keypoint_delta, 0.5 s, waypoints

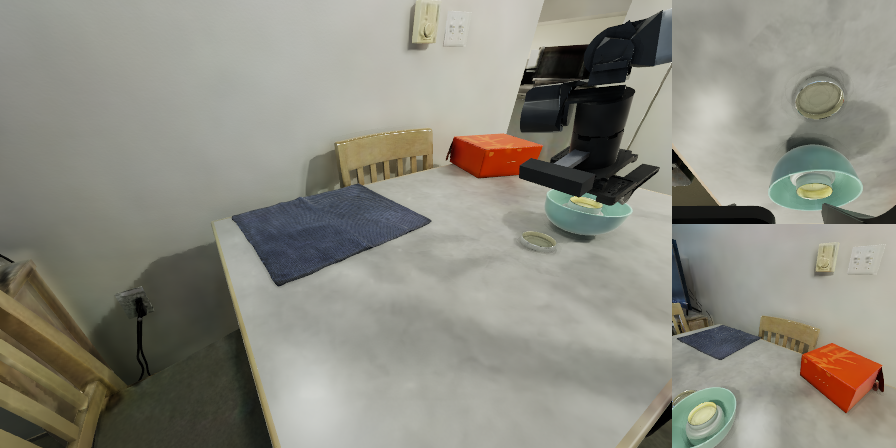R 474 207 454, 34 93 14, -40 1 92, 74. Camera 351, -1 51 86, 100 3 0

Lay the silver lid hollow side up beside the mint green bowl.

R500503501500500500500500500
